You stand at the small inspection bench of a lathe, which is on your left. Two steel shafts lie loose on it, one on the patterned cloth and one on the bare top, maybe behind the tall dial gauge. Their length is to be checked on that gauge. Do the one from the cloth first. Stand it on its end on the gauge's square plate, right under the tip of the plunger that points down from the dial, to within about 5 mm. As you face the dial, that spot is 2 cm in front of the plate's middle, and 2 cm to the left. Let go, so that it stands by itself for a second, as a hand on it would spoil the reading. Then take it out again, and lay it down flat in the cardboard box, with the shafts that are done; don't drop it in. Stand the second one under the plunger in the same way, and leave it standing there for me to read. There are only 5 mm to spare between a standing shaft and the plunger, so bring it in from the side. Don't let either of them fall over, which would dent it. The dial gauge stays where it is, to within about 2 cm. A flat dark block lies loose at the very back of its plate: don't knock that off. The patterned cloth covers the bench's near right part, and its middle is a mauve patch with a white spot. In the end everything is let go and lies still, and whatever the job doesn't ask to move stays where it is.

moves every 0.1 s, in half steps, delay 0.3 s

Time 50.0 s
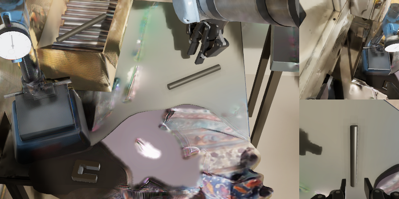C551 R526699434474596487546500411031 L414613353488588546596498529088

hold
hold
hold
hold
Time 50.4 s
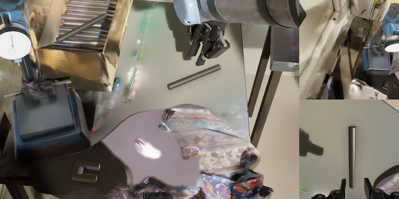C551 R527700434474596487546500411031 L414613353488588546596498529088

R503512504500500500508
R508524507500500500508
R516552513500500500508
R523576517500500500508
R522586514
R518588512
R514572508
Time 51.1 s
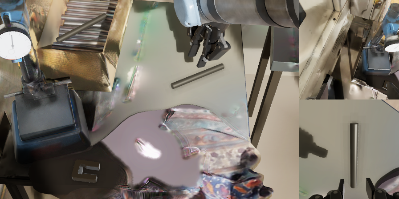C551 R527703435474596487546500411039 L414613353488588546596498529088

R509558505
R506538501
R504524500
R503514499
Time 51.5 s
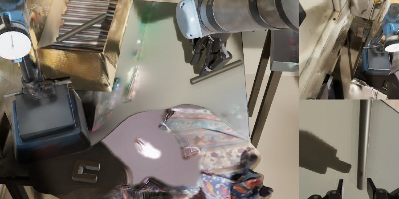C551 R529712436474596487546500411039 L414613353488588546596498529088

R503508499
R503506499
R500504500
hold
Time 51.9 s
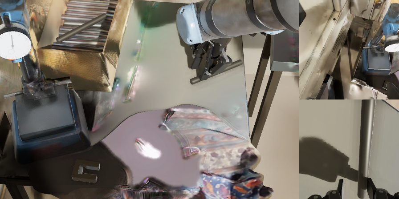C551 R530715436474596487546500411039 L414613353488588546596498529088

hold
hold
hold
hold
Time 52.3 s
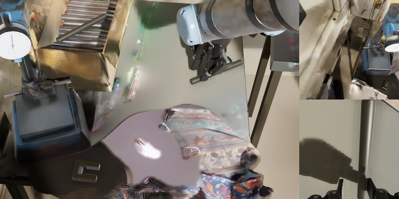C551 R530716436474596487546500411039 L414613353488588546596498529088

R511494497
R520490493
R545490502
R568490512
R577494522
R580498528
R565502527
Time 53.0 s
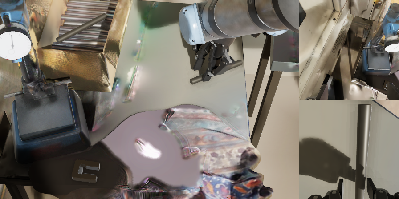C551 R532715436474596487546500411039 L414613353488588546596498529088

R552506522
R533506516
R519504511
R511502506
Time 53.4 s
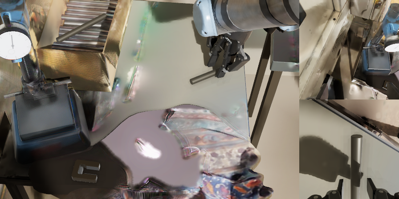C551 R541715439474596487546500411039 L414613353488588546596498529088

R505500503
hold
hold
hold
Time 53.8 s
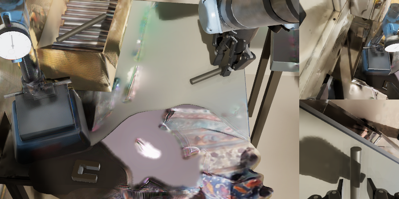C551 R544716440474596487546500411039 L414613353488588546596498529088

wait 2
R500500500500502500461
R500500500500502500461
R500500500500502500461
hold
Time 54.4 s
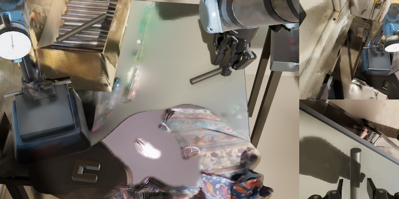C551 R544716440474596487546500411039 L414613353488588546596498529088

R500500500500500500473
R498500499500500500486
R498500499500500500486
R498500499500500500486
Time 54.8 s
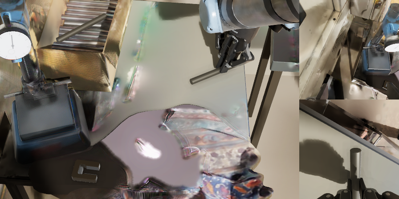C551 R544716440474596487546500411014 L414613353488588546596498529088

R498500499
R501500498
R501500498
R501500498
R501500498
R498500499
R498500499
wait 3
R500488500
R500476500
R498442499
R497408501
R472376489515486501490
R447354476528474504490
R414366457546458507490
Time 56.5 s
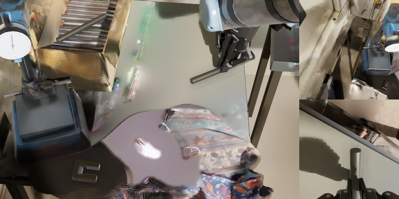C551 R544712440474596486545500411014 L414613353488588546596498529088

R390386439558446507490
R373406433569436508490
R363420425573432508490
R358428422577430510490
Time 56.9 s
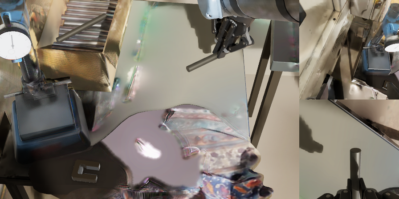C551 R539698437474596493553509416014 L414613353488588546596498529088

R356432421577428510490
R353434422578428511490
R352434421578428511490
R351434423578428511490
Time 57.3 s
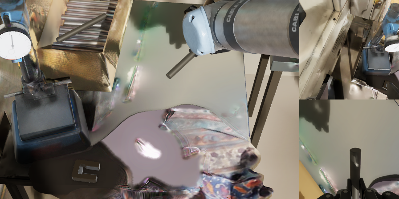C551 R523688429469594514573533440014 L414613353488588546596498529088

R351434423578428511490
R351434423578430511490
R351434423578430511490
R354440425577430510490
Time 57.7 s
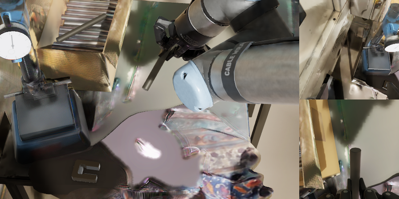C551 R505680419458585532584550478014 L414613353488588546596498529088

R360446428575432509490
R368462432571436507490
R376472439567438507490
R388486446562444507490
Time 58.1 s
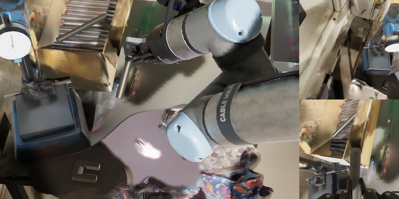C551 R487673411443570543582554520014 L414613353488588546596498529088

R397494450561446506490
R404504454556450506490
R411510458554452505490
R415514460554452505490
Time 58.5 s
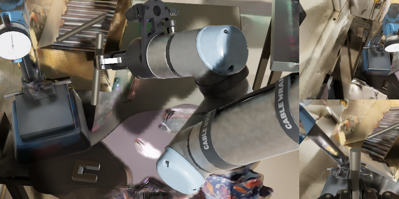C551 R472669403430556544570545555014 L414613353488588546596498529088

R415516463552454506490
R415516463552454506490
R417518464552454506490
R421516466550456505490
